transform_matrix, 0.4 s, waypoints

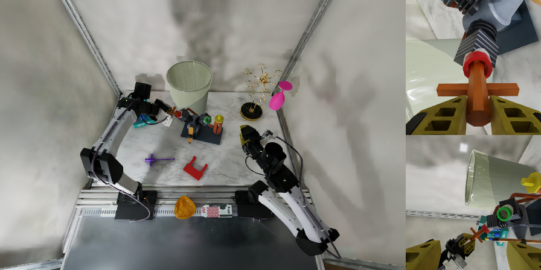R 218 -196 330, 91 41 -13, -4 -21 -98, 54. L 371 143 260, 41 -55 -72, -55 48 -68, 17. Camera -172 -11 952, 51 -2 -86, 0 -100 2
right matrix: 0.422 -0.042 0.905 0.218 -0.890 -0.210 0.405 -0.196 0.173 -0.977 -0.126 0.330; gripper: 0.054
left matrix: -0.725 -0.550 0.414 0.371 -0.681 0.480 -0.554 0.143 0.106 -0.683 -0.722 0.260; gripper: 0.017

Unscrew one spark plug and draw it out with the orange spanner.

right matrix: 0.422 -0.042 0.906 0.218 -0.890 -0.210 0.405 -0.196 0.173 -0.977 -0.126 0.330; gripper: 0.055
left matrix: -0.728 -0.549 0.411 0.371 -0.677 0.481 -0.556 0.143 0.108 -0.683 -0.722 0.260; gripper: 0.040
